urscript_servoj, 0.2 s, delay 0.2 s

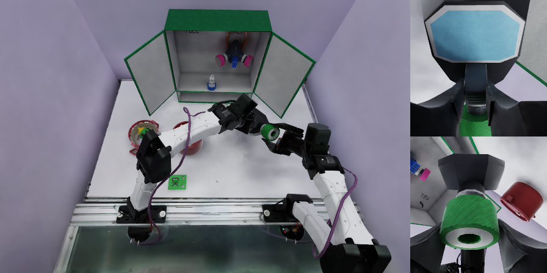R joints -3 46 36 -27 -23 111, 277 -220 201, 75 35 -55, -66 36 -67, 62. L joints -55 119 110 -40 -11 -108, 333 -158 182, 52 -41 -75, 65 -38 66, 26. Camera -107 37 850, 49 0 -87, -1 -100 0
servoj([-0.0583, 0.7947, 0.6352, -0.4650, -0.4101, 1.9306]) # right
rq_move(61) # right
servoj([-0.9515, 2.0747, 1.9115, -0.6973, -0.1940, -1.8836]) # left
rq_move(174) # left

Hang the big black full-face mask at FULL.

servoj([-0.0613, 0.7911, 0.6326, -0.4679, -0.4076, 1.9567]) # right
rq_move(0) # right
servoj([-0.9421, 2.0730, 1.9064, -0.6886, -0.1850, -1.8709]) # left
rq_move(255) # left
